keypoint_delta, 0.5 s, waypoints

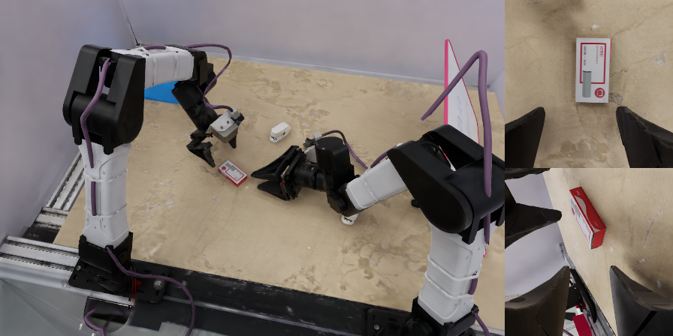R 22 671 404, -78 42 46, 35 91 -24, 39. L -72 663 473, 52 72 -45, -66 2 -75, 71. Camera 711, 0 84 54, 100 0 0

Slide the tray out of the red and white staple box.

R497494505499496497493489503 L502499496501495497496499490
